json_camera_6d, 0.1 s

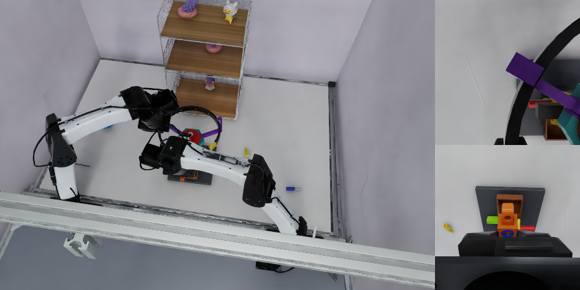R -112 75 1165, 8 10 99, -99 -8 9, 22. L -199 -65 1196, 5 16 99, 99 13 -7, 9. Camera 1202, 1 -54 -84
{"right": {"position": [-0.112, 0.075, 1.165], "rotation": [-0.091, 0.991, -0.096, -0.992, -0.082, 0.092], "gripper": 0.022}, "left": {"position": [-0.199, -0.065, 1.196], "rotation": [0.134, -0.980, 0.148, 0.990, 0.125, -0.068], "gripper": 0.009}}

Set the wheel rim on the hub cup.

{"right": {"position": [-0.112, 0.072, 1.164], "rotation": [-0.095, 0.992, -0.077, -0.992, -0.088, 0.088], "gripper": 0.000}, "left": {"position": [-0.201, -0.063, 1.195], "rotation": [0.122, -0.977, 0.174, 0.991, 0.112, -0.067], "gripper": 0.000}}
